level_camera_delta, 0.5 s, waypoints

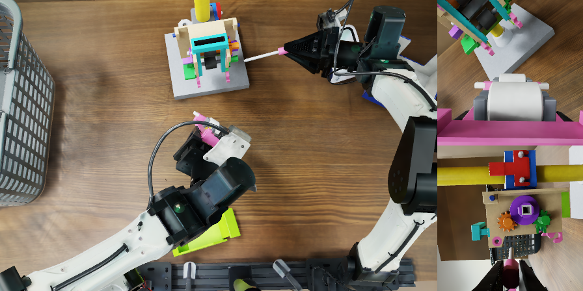R 149 690 421, -98 10 20, 10 100 -3, 13. L -24 715 229, 2 53 85, 80 51 -33, 61. Camera 903, 0 96 29, 100 0 0

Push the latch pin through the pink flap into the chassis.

R500498500501500500487 L520481561511449443490
